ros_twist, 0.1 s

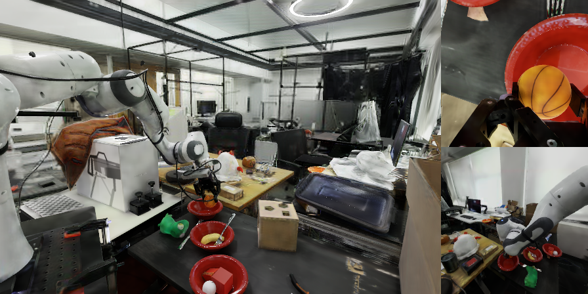R 686 250 83, 11 -22 -97, -49 84 -24, 61. Camera 164 -563 564, 57 80 -21, 82 -58 1

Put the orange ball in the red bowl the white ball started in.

twist: {linear: {x: -0.009, y: -0.002, z: -0.034}, angular: {x: 0.00, y: 0.00, z: 0.00}}
gripper: {position: 0.021}
